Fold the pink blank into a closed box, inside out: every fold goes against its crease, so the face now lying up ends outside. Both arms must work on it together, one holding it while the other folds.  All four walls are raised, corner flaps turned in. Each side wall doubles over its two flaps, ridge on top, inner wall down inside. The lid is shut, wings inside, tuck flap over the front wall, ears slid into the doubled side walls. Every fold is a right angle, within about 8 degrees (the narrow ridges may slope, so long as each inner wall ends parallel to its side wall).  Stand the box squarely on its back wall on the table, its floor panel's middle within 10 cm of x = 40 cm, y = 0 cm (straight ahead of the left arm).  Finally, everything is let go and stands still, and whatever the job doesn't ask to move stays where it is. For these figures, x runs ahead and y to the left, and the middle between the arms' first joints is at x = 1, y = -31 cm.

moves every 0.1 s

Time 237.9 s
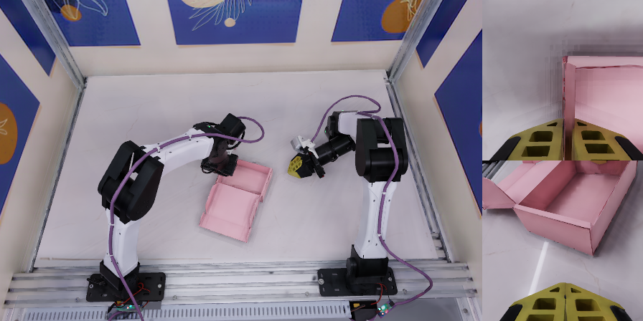C560 R533733373415545472482526595000 L482736379505598520594502467006

hold
R496503515 L500500500500500500520
R491505529 L500500500500500500520
R490506533 L500500500500500500516
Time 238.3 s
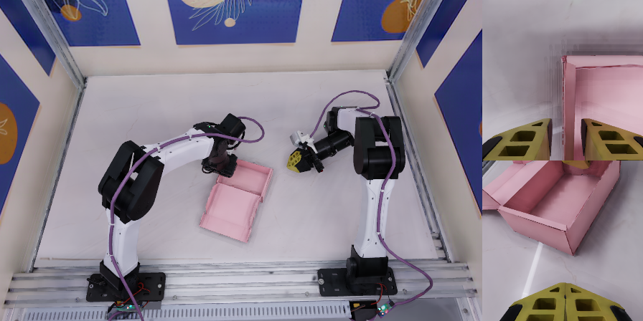C560 R533733378415546473482523596000 L482736379505598519594502466024

R479506523 L498485497
R469504513496499500500 L497470494
R463503511496499501500 L496459493
R459504513 L494449488
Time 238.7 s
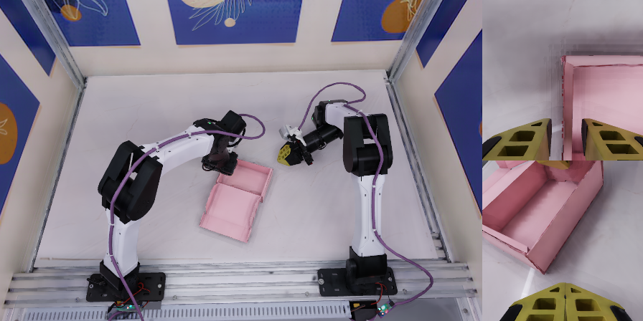C560 R525735385416546470481526595000 L482733379505598519594502466024

R458506516 L492441484
R460506518 L491440482
R471505516502502502500 L488448472
R483503513503502502500 L484458462
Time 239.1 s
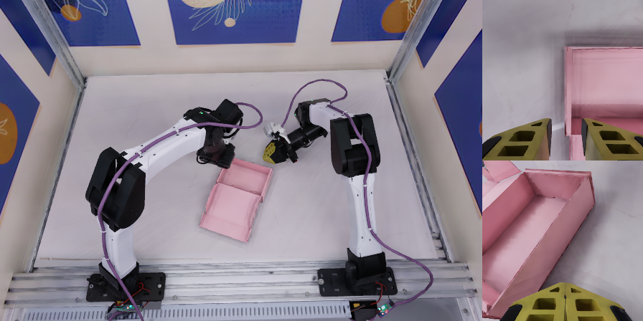C560 R514736388417546469481529594000 L481718376507598521594501467024

R493503511503502502500 L481467458500499501500
R496503509503502503500 L480479450
R496502509504501503500 L480489447
R496502508504501503500 L480495448
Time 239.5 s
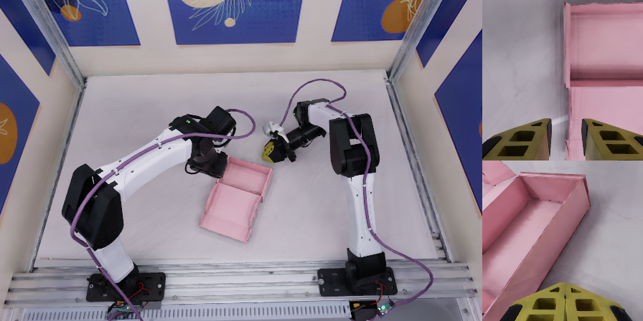C560 R514736388416546470482529594000 L477712364507598520594500466024

R497502507504501502500 L480498450
R498501505503500502500 L480500453
R499501503 L481502456
L485501470503498501500
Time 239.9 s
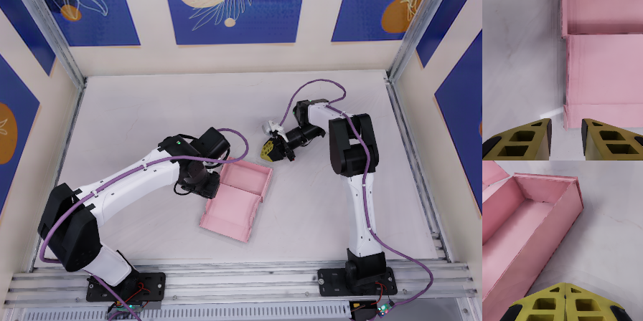C560 R513737390415545471482527595000 L472713350507598518594499465025

L487501476503498500500
L487503480504497501500
L488503480504498501500
L490502483504498500500
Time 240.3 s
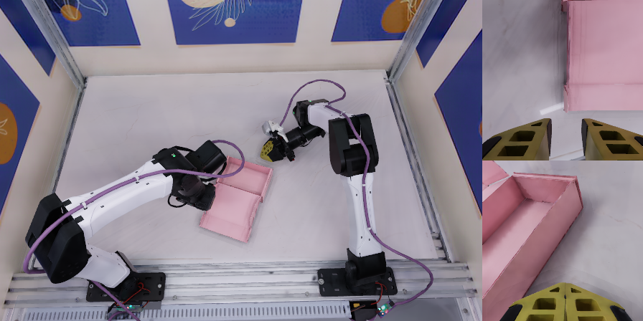C560 R513737390415545472482526595000 L470715343506598517594500465025

L491500487505498500500
L492500490505498500500
L493500491505498500500
L493501492505498500500
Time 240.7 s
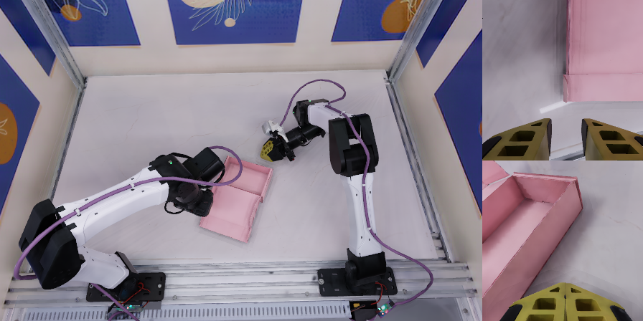C560 R513737390415545472482525595000 L468715340506598517594500466025

L493501492505498500500
L494500493505498500500
L495499496505498499500
L495499498505498499500
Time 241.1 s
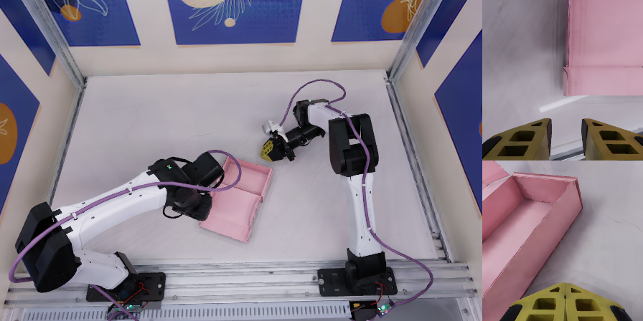C560 R513737390415545472482525595000 L468716337506598517594500466025

L495499500505499500500
L496498500505499500500
L497498501505499500500
L497498501505499500500
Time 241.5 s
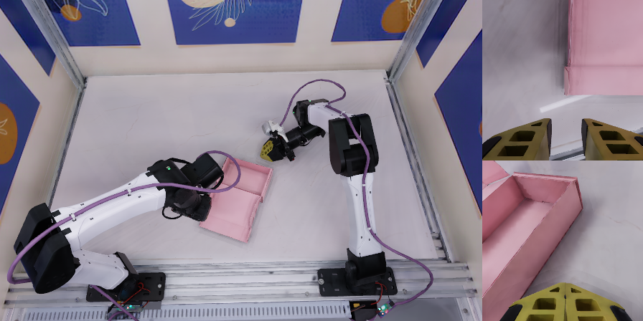C560 R513737390415545472482525595000 L467716337506598518594501466025

L497498501504499499500
L498499501503499499500
hold
hold
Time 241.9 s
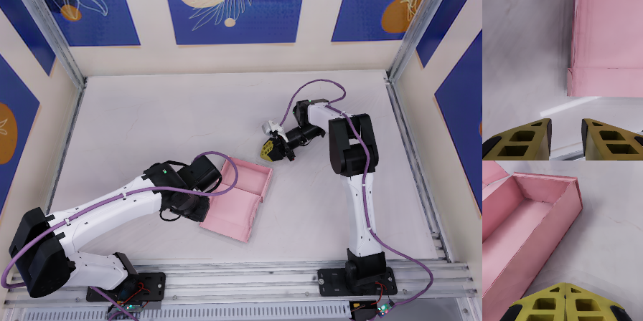C560 R513737390415545472482525595000 L466715337506598521594501467025

hold
hold
hold
hold
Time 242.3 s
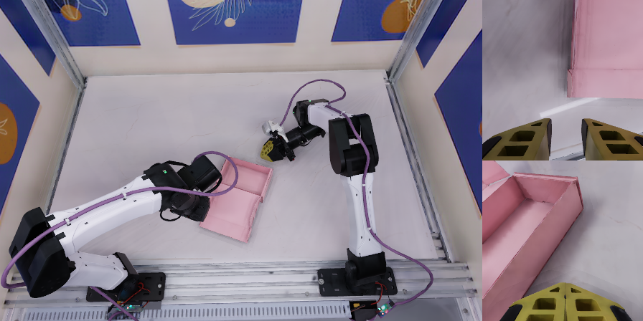C560 R513737390415545471482526595000 L467715338506598521595501467025

L501508502
L502515504500501500500
L502520506
L503520508501502500500
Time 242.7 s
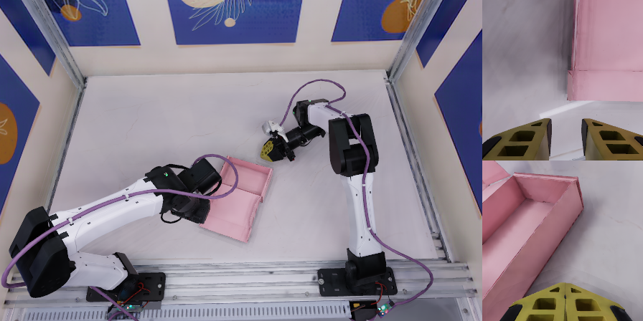C560 R513737390415545471482526595000 L467719338507597522595501467025

L504518509
L504513508
L503510508
L502510508
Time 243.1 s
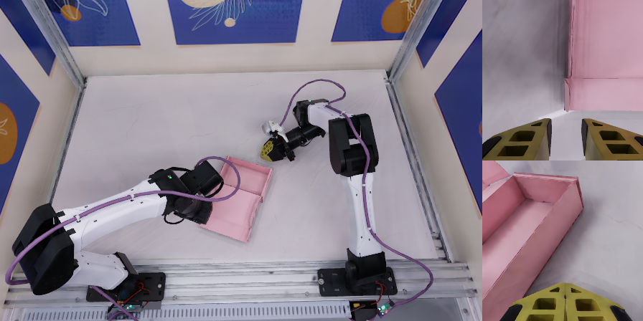C560 R513737390415545471482526595000 L468722339508597523594500466025

L501512507
L499514507
L499514507500501501500
L499511506
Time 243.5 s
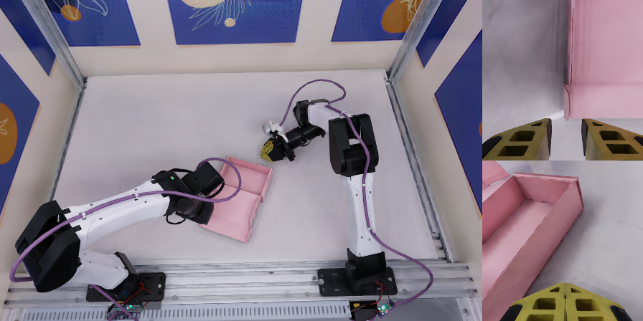C560 R513737390415545471482526595000 L468725340508597523594500466025

L499508505
L499505505
L498505504
L497505503
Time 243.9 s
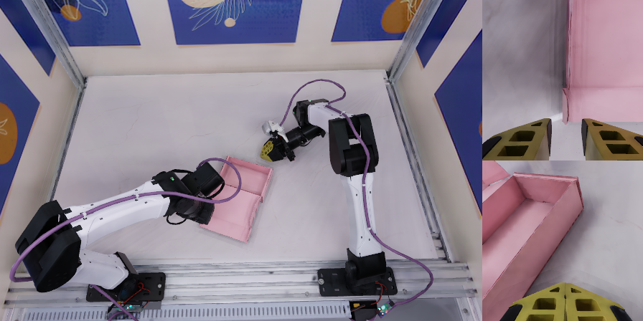C560 R513737390415545471482526595000 L469726340509597524594500466025

L497506503
L497505502
L499503501
hold
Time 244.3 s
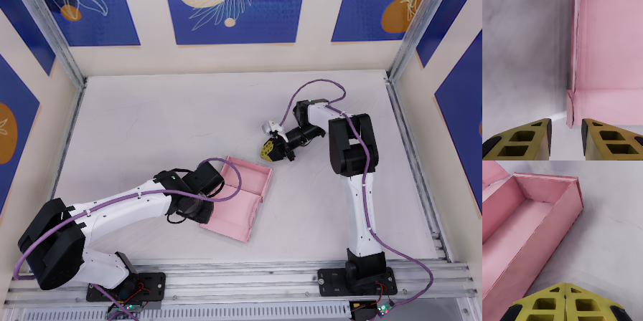C560 R513737390415545471482526595000 L468727341508597523594501465025

hold
hold
L500500500500500500475
L500499501500500500475
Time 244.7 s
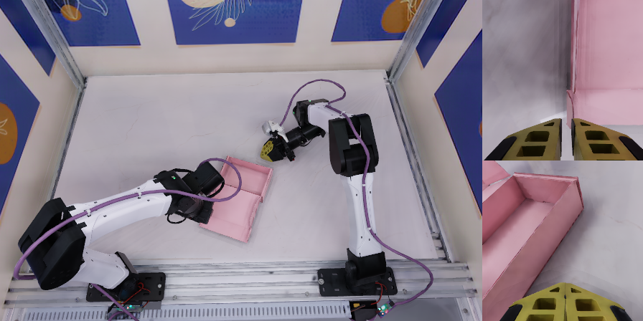C560 R513737390415545471482526595000 L468727341507597523594501465005

L500500500500500500490
hold
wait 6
R497500496 L500499500500500500526
R495501493 L500499500500500500526
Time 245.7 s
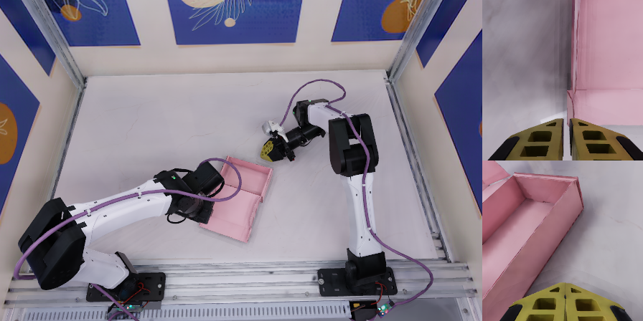C560 R513737390415545471482527595000 L468727341507597523594501465015

R493502490 L500493499507500498518
R490501489 L500486498514501496500
R490497494504500501500 L499480498520501494500
R492493499506500501500 L501473500524500492500
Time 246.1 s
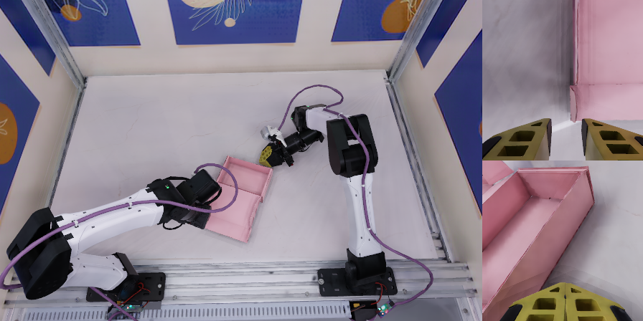C560 R512739386415544470482531593000 L467725339510594533593503463025

R494493501506500500500 L505473507525499491500
R495493501506500500500 L506476513525498492500
R495493501506499500500 L509484519525497492500
R496493501506499500500 L511488523526497491500
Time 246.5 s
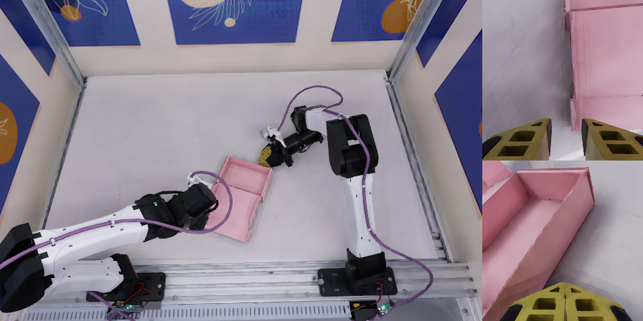C560 R511739386415544470483530594000 L467721341515584552592507462025

R496493502506499500500 L513491524525498490500
R498494503505500500500 L515488523524499489500
R500495503504500500500 L516484522522500489500
R501498502 L515481517518500490500
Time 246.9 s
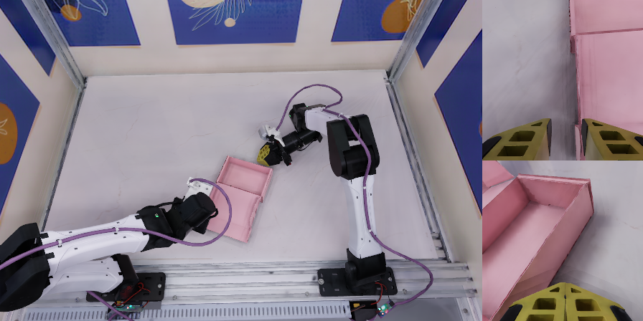C560 R510737387415545472482526595000 L469723345518573566593509465025

L514481515516500491500
L514483514515500492500
L512487513515501492500
L512489513515501493500
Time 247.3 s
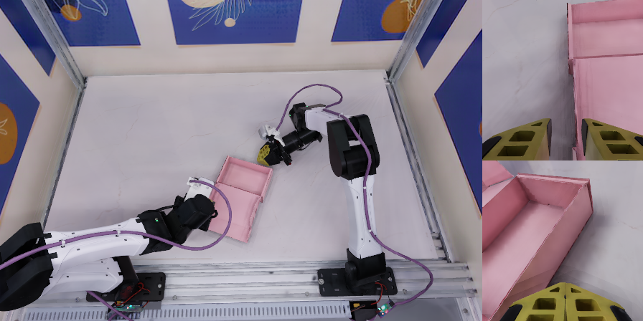C560 R510737387415545472482525595000 L471722349521564574593509466025

L511490511513501494500
L511489508510501495500
L509487506508500495500
L508489504506500496500
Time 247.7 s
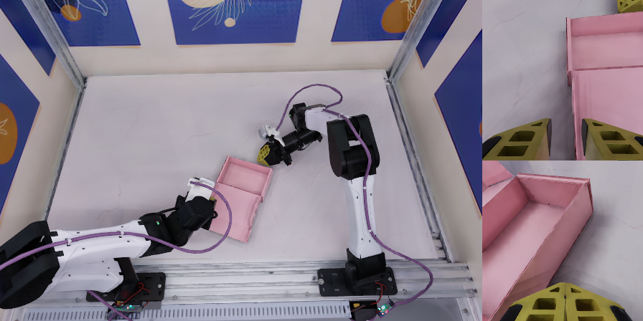C560 R510737387415545472482525595000 L472721351523559578594509466025

L506492502505500497500
L505493501504501497500
L503495501503501498500
L502496501
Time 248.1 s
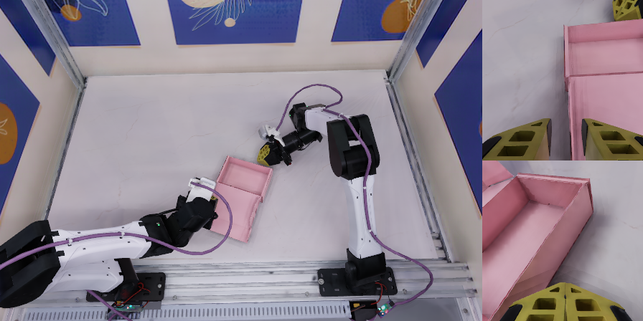C560 R510737387415545472482525595000 L473720351524556579593509465025

L501496501
L501497500
L500498499
hold
R498500498 L498501494492499501500
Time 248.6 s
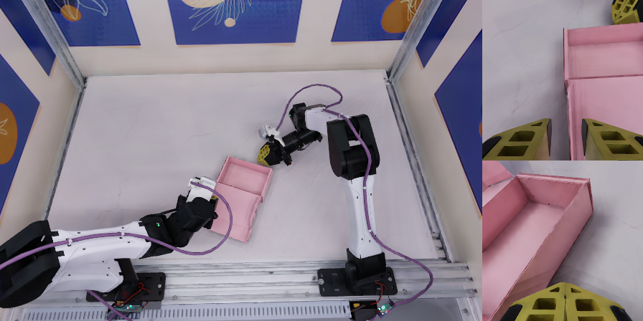C560 R510737387415545472482526595000 L473720351524555580593508465025

R496500496 L495505489484499504500
R495500495 L493508484476498506500
R493498496 L492509481472498506500
R492495499 L488514477469498508500
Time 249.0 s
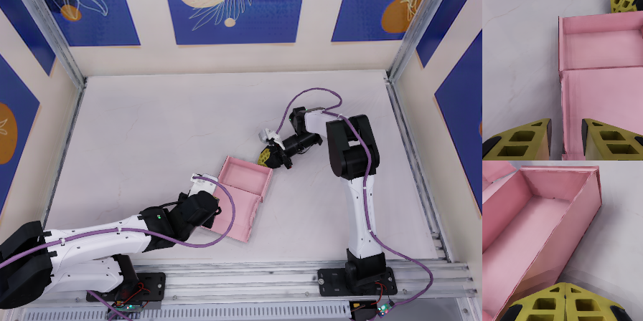C560 R510739384416545471482528594000 L474718349523567571593506465025

R492493502503500501500 L484520474466498510500
R494493504503500501500 L483523473466498510500
R495493504 L484521473468498510500
R495493504 L486518474472498508500
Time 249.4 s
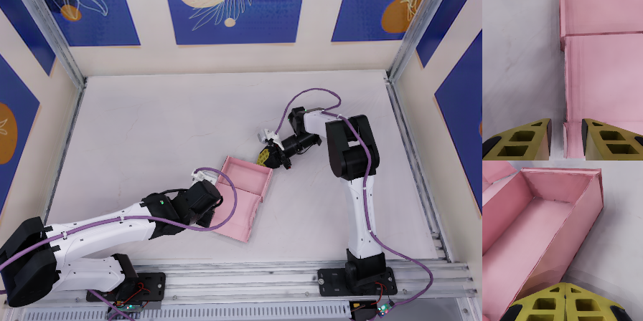C560 R510739384416545471482528594000 L471722345517583553593504464025

R495493504 L489513479479498506500
R496494503 L490510481480498505500
R496495503 L490508482481497505500
R498497502 L490507483480497506500
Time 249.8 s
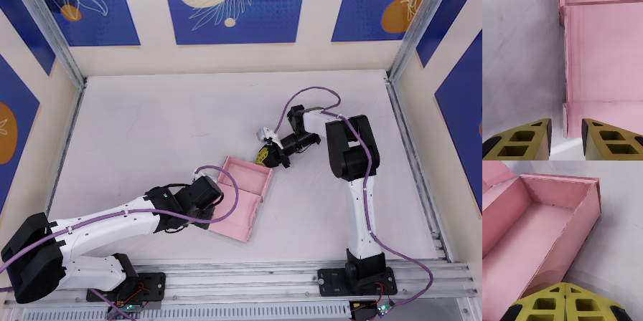C560 R509738385416546472482526595000 L470724342513590542593503464025

R499499501 L490508482479497506500
L490507484482497505500
L491505485486497504500
L493503487489498503500
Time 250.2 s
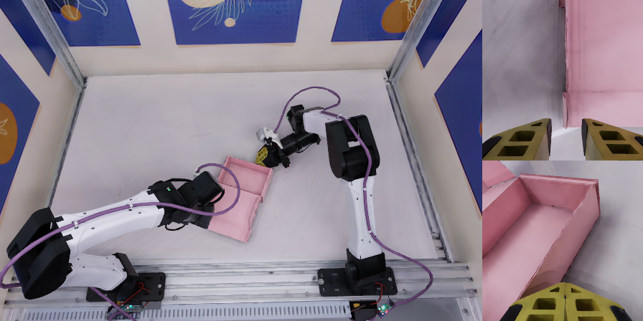C560 R509738385416546472482526595000 L469725340511594534593502464025

L494502489491498502500
L495501491492498502500
L495501491492497502500
L495502493493497502500
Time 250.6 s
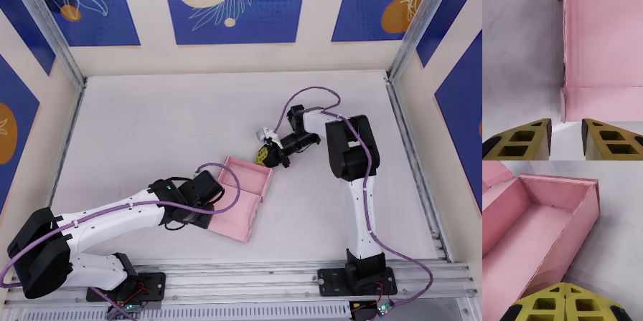C560 R509738385416546472482526595000 L469725339511595530594501465025

L494503494495498502500
L495503495496499502500
L497501497
hold
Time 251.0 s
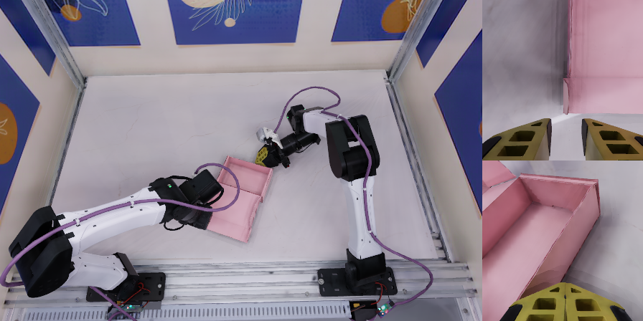C560 R509738385416546472482526595000 L468725337509596526594501466025

hold
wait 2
L501507503
L501513505
L500518505
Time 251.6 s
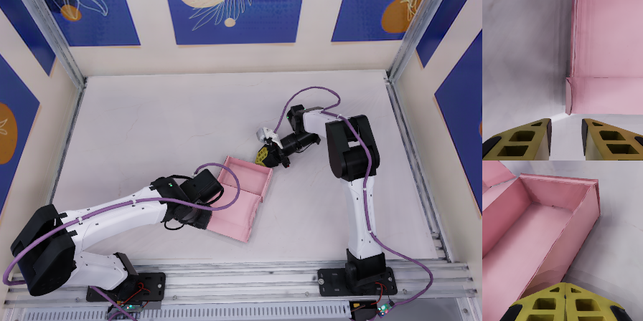C560 R509738385416546472482526595000 L467727338507597525594502467025

L501516504
L502516503
L503514503502502499500
L502515504502502499500
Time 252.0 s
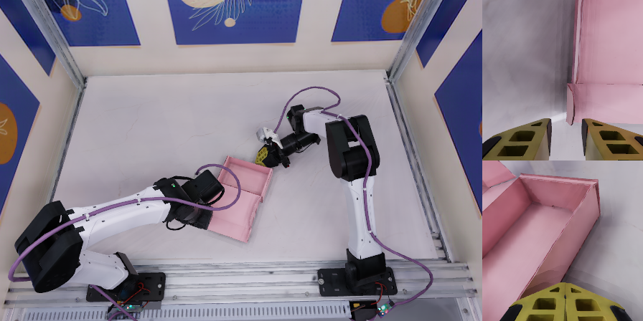C560 R509738385416546472482526595000 L467730339507597525595502468025

L501516504
L501516504
L501516504501503499500
L502513503502503499500
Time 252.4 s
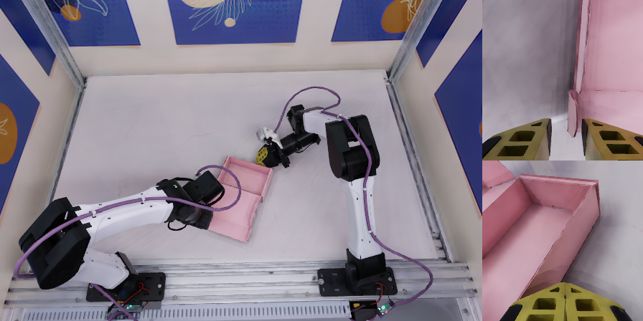C560 R509738385416545472482526595000 L467733339507597525595502469025

L501510502502503499500
L501508500502503499500
L501507500501503499500
L500507500501503499500
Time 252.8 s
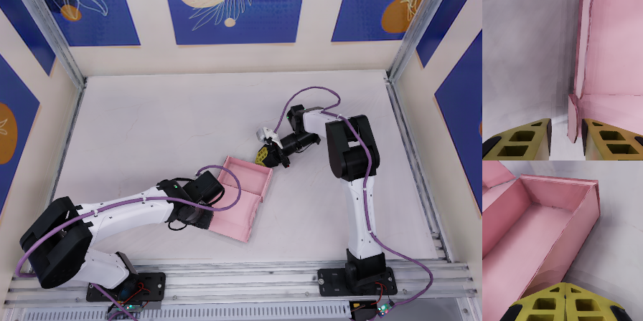C560 R509738385416545472482526595000 L467733340507596525595501468025

L500506499501503500500
L500505500
L501502500
hold
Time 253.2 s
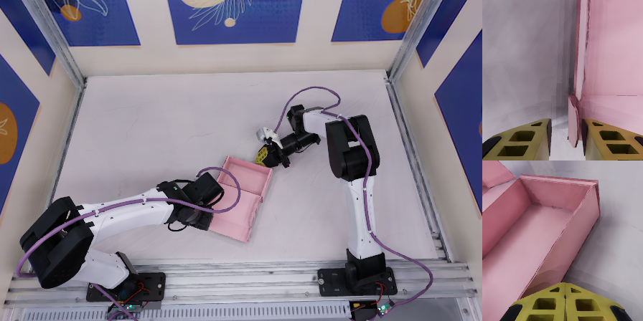C560 R509738385416545472482526595000 L467735340508596526594501466025

hold
hold
L500501499500500500474
L500501500500500500474
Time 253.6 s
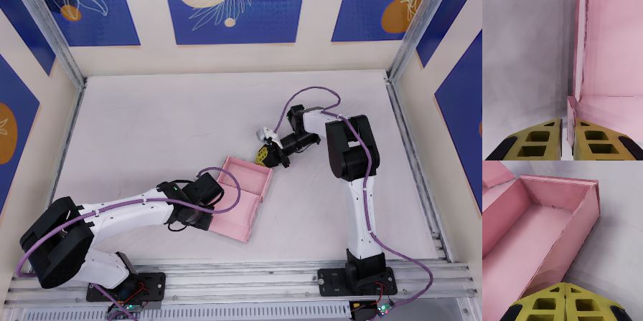C560 R509738385416545472482526595000 L467735340508596526594501466004

L499500500500500500490
hold
hold
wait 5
L500500500500500500526
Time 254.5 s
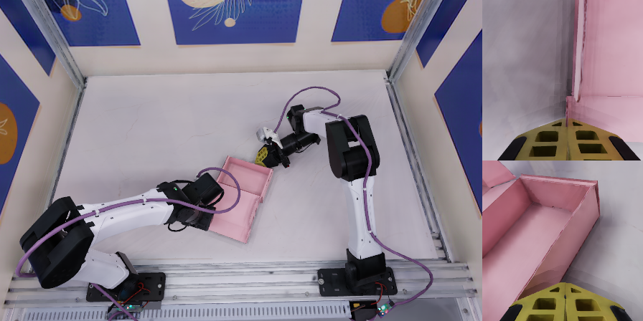C560 R509738385416545472482526595000 L467735340508596526594501466003

L500500500500500500526
L500500499500500500518
hold
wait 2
L500494500508499498500
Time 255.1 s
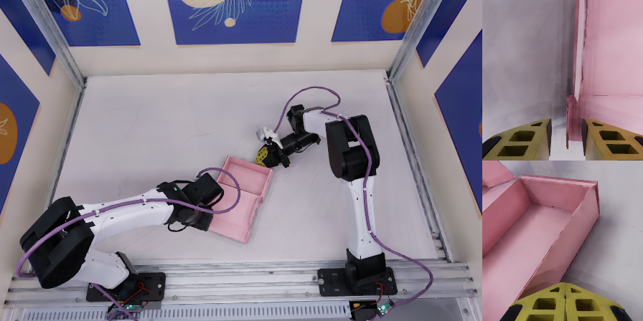C560 R509738385415545472482526595000 L467735340508596526594501466025

L500489499515500496500
L499483500522499494500
L502477505527498491500
L504476510529496490500
